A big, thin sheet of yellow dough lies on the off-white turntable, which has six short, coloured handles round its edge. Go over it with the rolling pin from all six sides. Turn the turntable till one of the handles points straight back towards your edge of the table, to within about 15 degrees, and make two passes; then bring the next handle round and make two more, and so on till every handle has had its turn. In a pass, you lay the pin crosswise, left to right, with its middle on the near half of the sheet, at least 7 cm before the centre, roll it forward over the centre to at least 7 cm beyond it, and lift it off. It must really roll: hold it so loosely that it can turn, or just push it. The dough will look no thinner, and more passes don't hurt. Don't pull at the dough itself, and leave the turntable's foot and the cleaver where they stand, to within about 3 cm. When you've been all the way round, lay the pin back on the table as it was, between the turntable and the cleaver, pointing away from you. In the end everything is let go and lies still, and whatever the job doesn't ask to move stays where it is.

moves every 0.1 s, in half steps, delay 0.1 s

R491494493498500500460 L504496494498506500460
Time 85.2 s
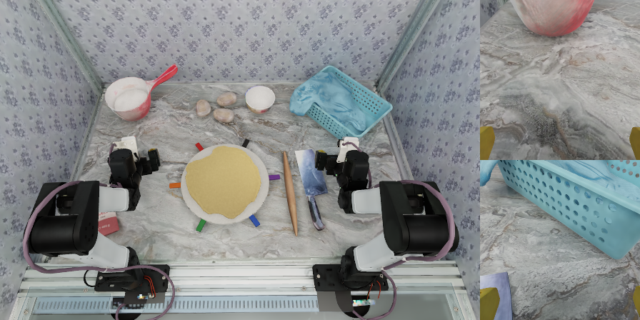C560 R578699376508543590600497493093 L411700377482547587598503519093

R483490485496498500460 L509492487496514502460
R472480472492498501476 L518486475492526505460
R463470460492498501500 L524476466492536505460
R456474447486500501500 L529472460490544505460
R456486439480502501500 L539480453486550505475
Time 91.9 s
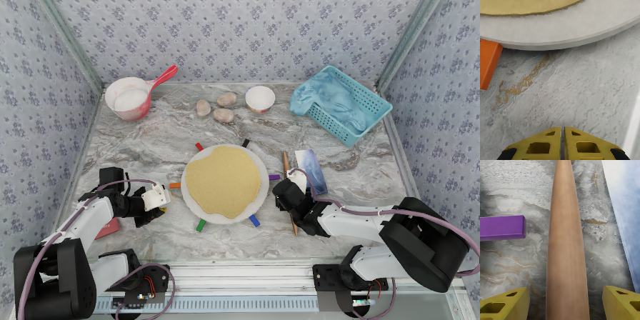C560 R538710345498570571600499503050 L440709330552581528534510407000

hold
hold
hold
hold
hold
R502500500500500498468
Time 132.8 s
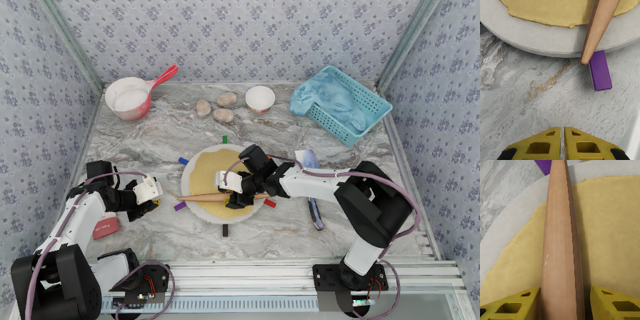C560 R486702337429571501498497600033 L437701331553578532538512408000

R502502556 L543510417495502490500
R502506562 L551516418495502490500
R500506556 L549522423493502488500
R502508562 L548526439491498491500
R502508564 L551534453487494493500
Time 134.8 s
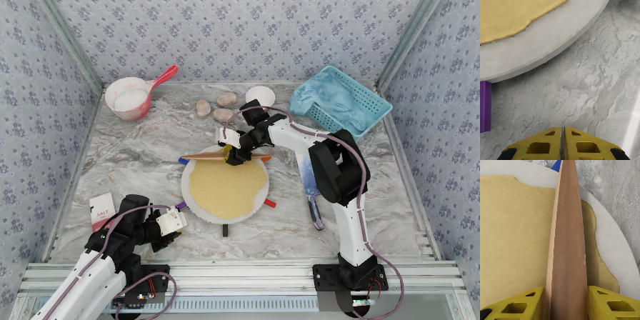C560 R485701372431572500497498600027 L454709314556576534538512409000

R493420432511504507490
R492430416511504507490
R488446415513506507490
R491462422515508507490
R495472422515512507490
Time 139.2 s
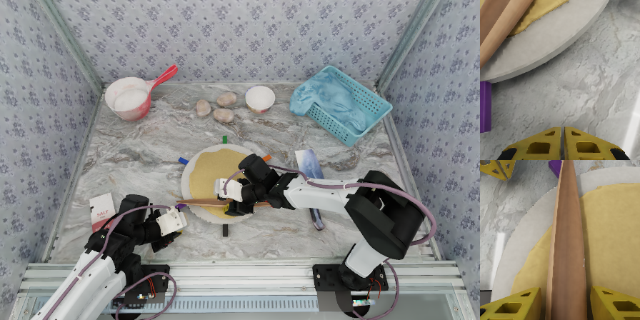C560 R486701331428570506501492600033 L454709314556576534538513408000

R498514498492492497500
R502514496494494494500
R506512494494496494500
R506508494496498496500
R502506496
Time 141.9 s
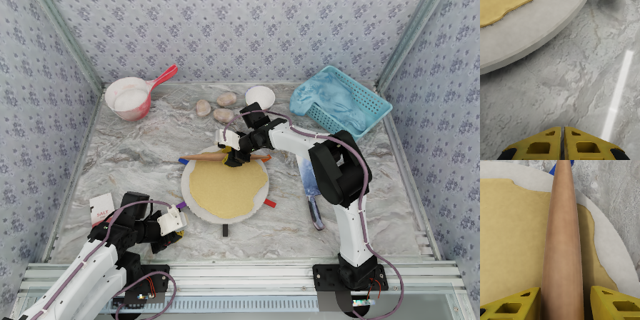C560 R484702373429570503499494600033 L455710311559578520535497407000

R502510500496498496485 L505494568510500499500
R502498498496498498491 L505488580516502499500
R502486498498500498491 L506486584518502497500
R503458484498500500491 L499486572518502497500
R500434472 L492488559518502497500
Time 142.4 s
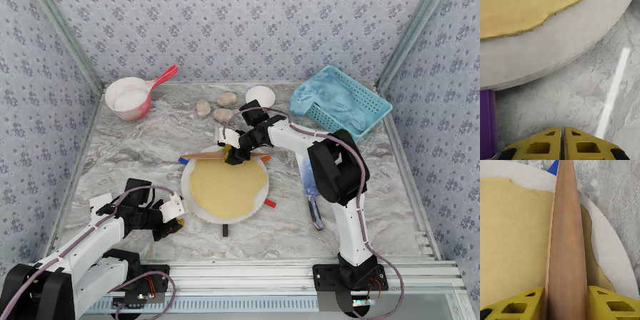C560 R484702373430571501498496600027 L455711320558580516536493407000

R500432474 L493490539516502497500
R499422452506502504490 L485490547516502499500
R495420432511502507490 L480492555514504499500
R494430414510504505490 L474492564514502501500
R490446412513506507490 L475492572514504501500
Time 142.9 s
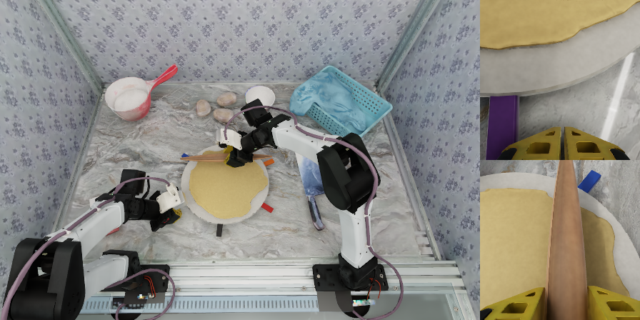C560 R486695365430571500497497600027 L451711327559579518537493407000

R491460420515508507490 L475494576514506501500
R495472424515510507490 L474496584512504501500
R493478426517512509490 L478496588512504501500
R491480428519512511490 L484498589510504501500
R492482436519512511490 L487500583508504499500
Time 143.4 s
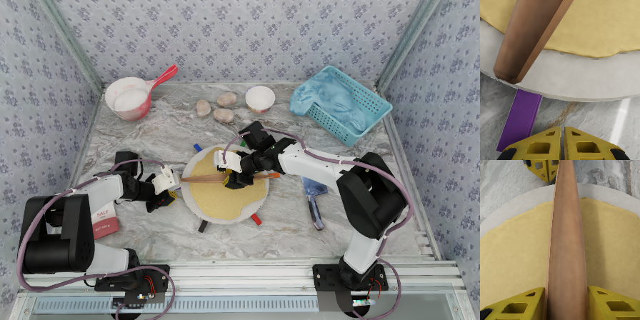C560 R486693345430571500495495600027 L447710342559578519537495407000

R491484449519514513490 L493500583508502499500
R489484461519514513490 L499502576506502500500
R490484469517514513490 L503502568
R491480485515514513490 L503504550
R492476495515514513490 L509504538
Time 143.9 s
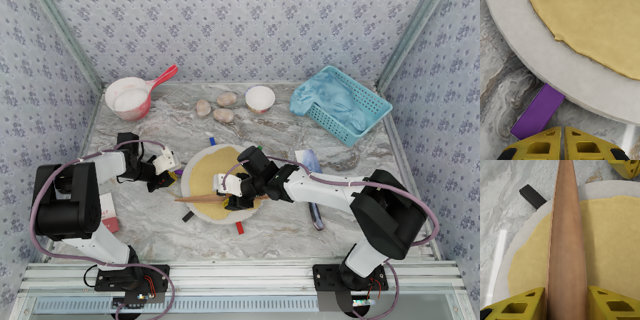C560 R485696331429570503496491600027 L445710357560577520536497407000

R492476503515512511490 L510506529
R492476501513510511490 L510506531
R494478498513510511490 L512506527
R496478498511510511490 L512508523
R496476500511508509490 L509508519
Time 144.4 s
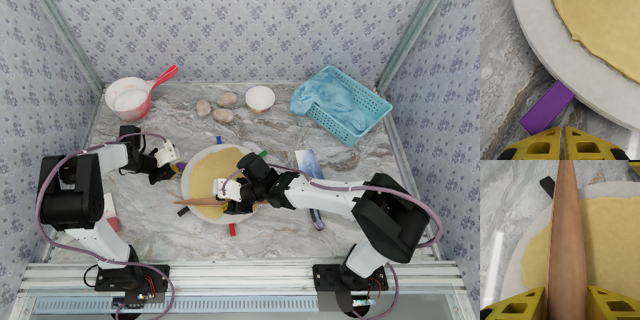C560 R485697329428569506498489599027 L446710363560577521535498406000

R494474504511508511490 L511508519
R494472506511508511490 L511508519
R494472506511508509490 L511508517
R496472504511508509490 L509508513
R496472504511508509490 L507508508
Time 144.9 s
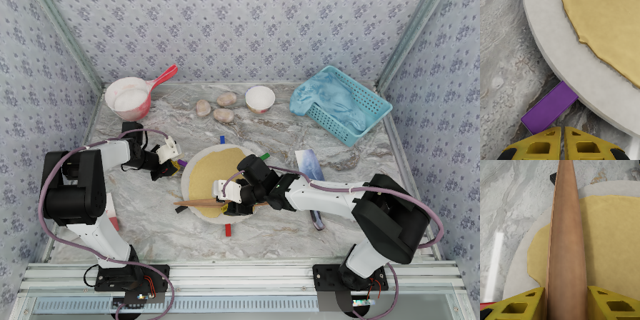C560 R485697329428569507499489599027 L447710366561577521535498406000

R496476506509506509490 L506508506
R497486508506504506490 L506510504
R498496506 L506510504
L506510504
L504508504
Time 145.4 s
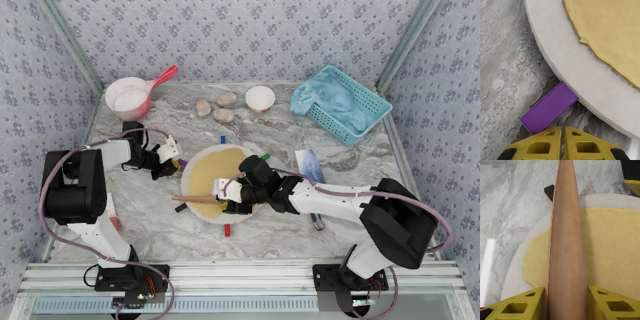C560 R484694330425566512502484599027 L447710366561577520535497406000

L500508504
L498506504
L496506502
L496504500
L496502500
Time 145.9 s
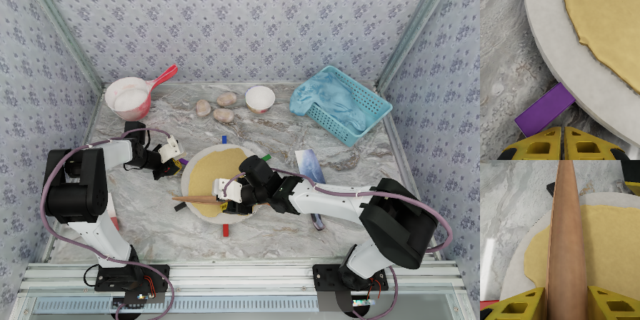C560 R484694330426566512503484599027 L448710367561577521535497406000

L496502498
hold
hold
hold
hold
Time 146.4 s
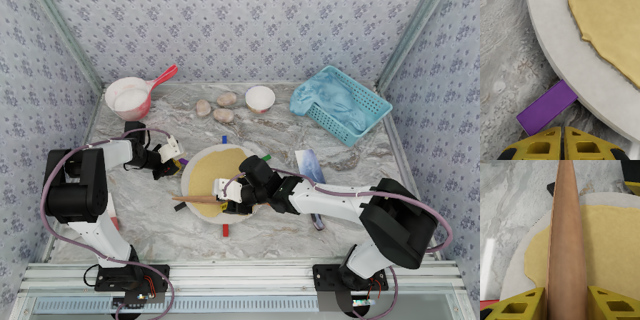C560 R484694330426566512503484599027 L448711367560577521536498407000

R502514502496498496490 L490494499
R504526504489496493490 L480490499
R506540506485494491490 L464480502
R504552504479492487490 L448470505
R504550506479492489490 L448470501
R500536504483492491490 L459476491
R496518502488492497514 L482484471494506496500
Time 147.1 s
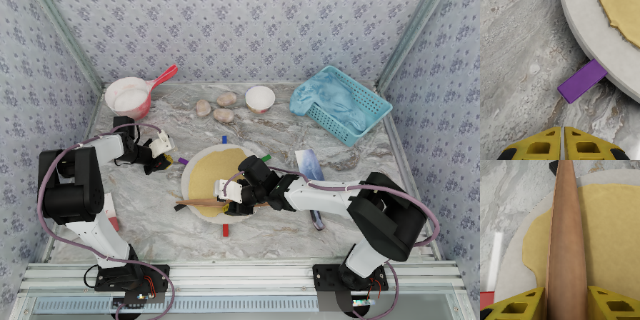C560 R486701330429570507501491600027 L440707371558578525537502407000

R494510500492492499506 L495488460494506494500
R496508502492494499500 L500484442496504494500
R498512502492494497500 L499478426
R498512502492496497500 L500470406500502496500
R500514502492496497500 L499464400504502496500
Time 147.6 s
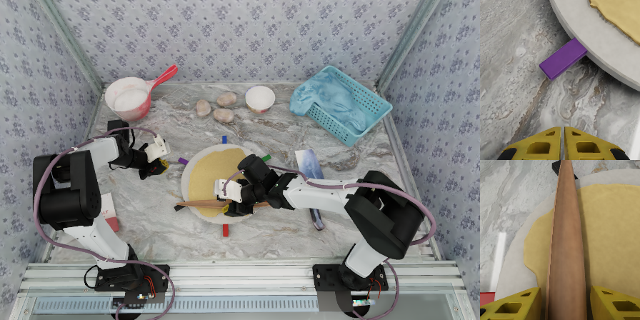C560 R485700330428569505499492600033 L438706365557579523536501407000

R504516500494496494500 L503470418504502496500
R506514498494498494500 L502478416
R502506498 L504482412502502494500
R500502498 L507486417500502494500
R500502504 L510484413502502494500
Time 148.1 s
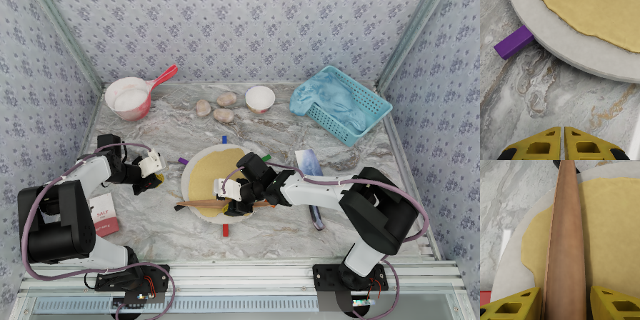C560 R485702330430571501498496600033 L437703351556579527537505407000

R501502508 L512486409502502494500
R501500510 L511492417499502492500
R501500522 L514492413499502492500
R504500532 L520496408499502492500
R504502532 L520498416497502492500
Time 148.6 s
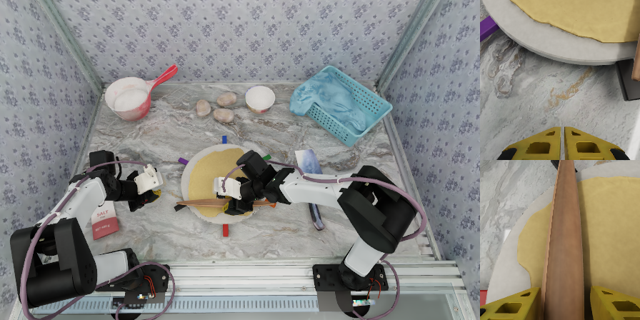C560 R485702332430571501497497600033 L436701338554578530538509408000

R503502544 L526498412497502490500
R500502554 L530504410497502490500
R499502546 L529508418495502490500
R502504556 L541512419495502490500
R502506562 L549516421495502490500
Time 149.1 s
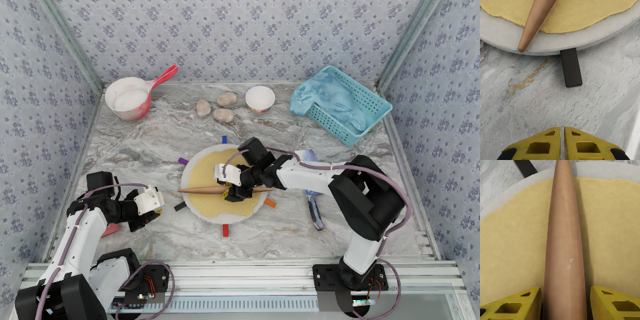C560 R485702343429571502499496600033 L439701326553578534538514408000

R500506554 L547520427493502490500
R500506562 L550522443493498490500
R502506562 L551532456489494493500
R499506550 L540532467490492495500
R504508556 L534528492494486496500
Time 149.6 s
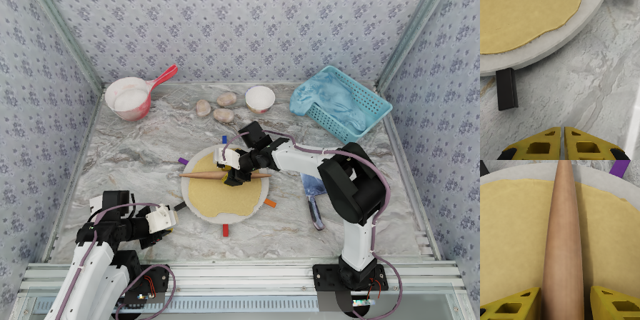C560 R484702357429570503499495600033 L450705314558575530531514406000

R506510560 L531526512498480498500
R502510560 L523520516502484500500
R504512556 L507508522506482498500
R506512534 L494496530508480497500
R503512520496496496500 L495496520508488497500
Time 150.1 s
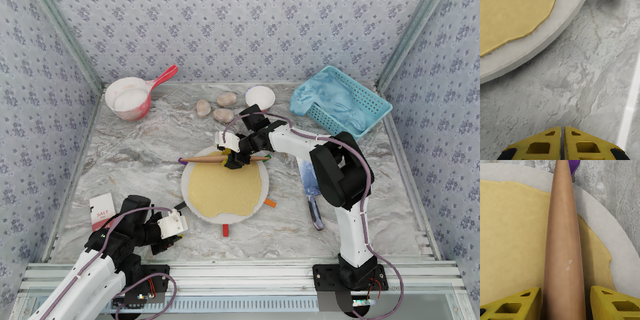C560 R484701371429570503499494600033 L455709312557577529534510406000

R504512506496496496485 L497500514506492498500
R502512500496498498485 L497500512506494498500
R504500498496500498491 L497500508506496500500
R504488496496500498491 L498498506
R503462484496500498491
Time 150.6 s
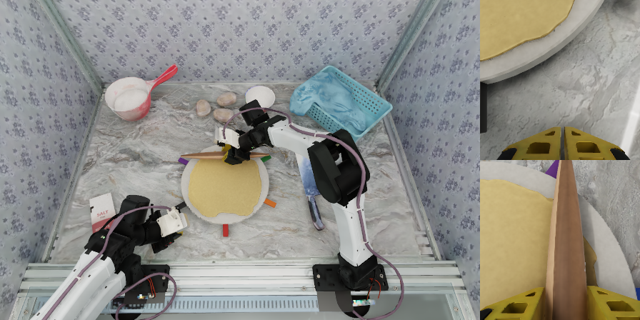C560 R484701373429571502498495600027 L455709314556576533538512408000

R500436472500500500490
R500434472
R499424452506502506490
R495424432508502505490
R494436414508504505490
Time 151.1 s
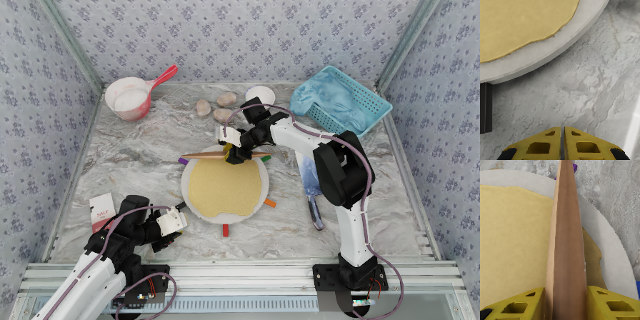C560 R486696369430571501497497600027 L455708314556575534538513409000

R490450412511506507490
R493462418515508507490
R495470424515512507490
R493476428517512509490
R491480432519514511490
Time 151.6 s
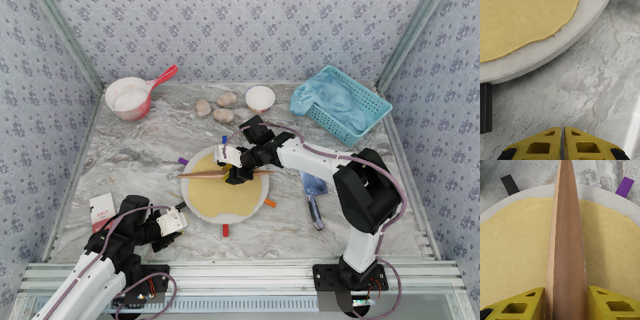C560 R485692349429571499495496600027 L455708314556575534538513409000

R492484442519514511490
R490480469517514511490
R491480481517514511490
R491480487517514511490
R495484480515512511490
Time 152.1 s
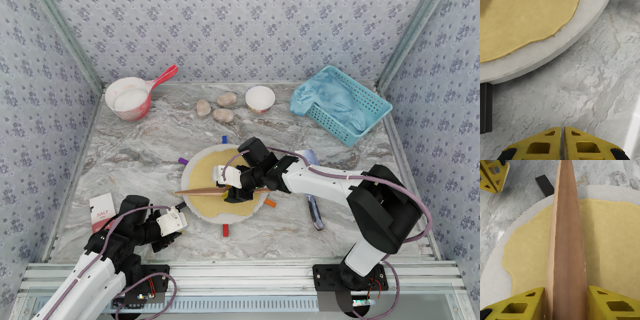C560 R485694336429570503496492600027 L455708314556575534538513409000

R493482480515512511490
R493480488513512511490
R494476496513512511490
R494476498513510511490
R496478498513510509490
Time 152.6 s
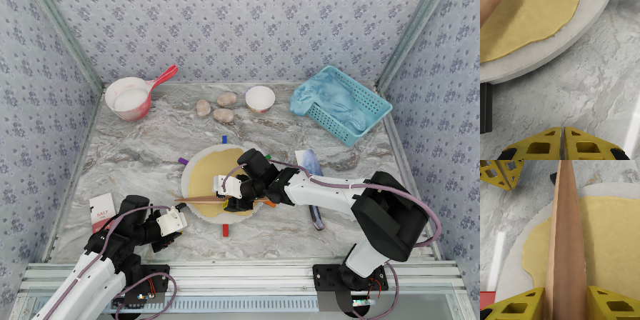C560 R485696331428569505498490599027 L455708314556575534538513409000

R496482494513510509490
R495482492513510509490
R496480498511510509490
R494476504511510509490
R495472510511510511490
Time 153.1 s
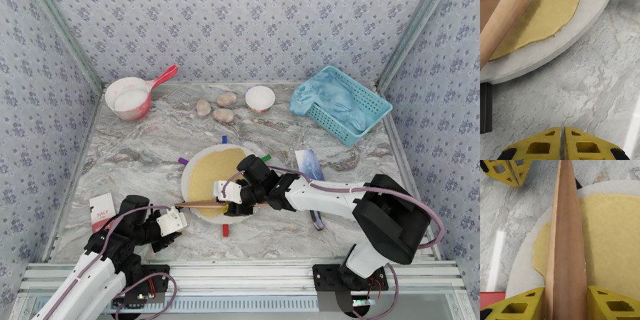C560 R485698328428569506498489599027 L455708314556575534538513409000

R495474508511510511490
R496474506511508509490
R496474506511508509490
R494476506509506507490
R495484508506506506490
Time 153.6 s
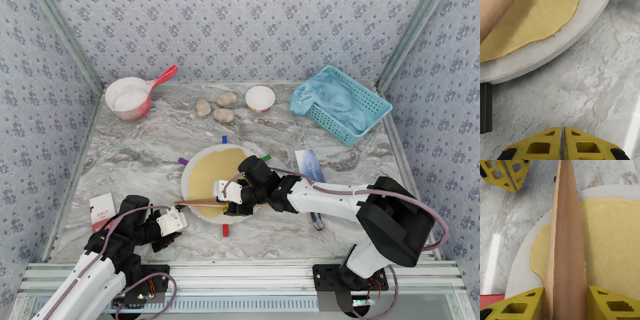C560 R485695329427567509500486599027 L455709314556575534538513409000

R498496506
hold
hold
hold
hold
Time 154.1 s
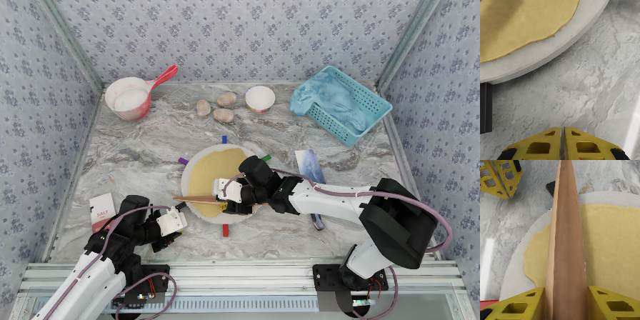C560 R484694330426566513503484599027 L455709314556575534538513409000

R500512500496496498490
R498526502490494495490
R500538504485492491490
R500550502479490489490
R500546504479490489490
R498536502482488493490
R496522498488488495514
R496514496490490497506
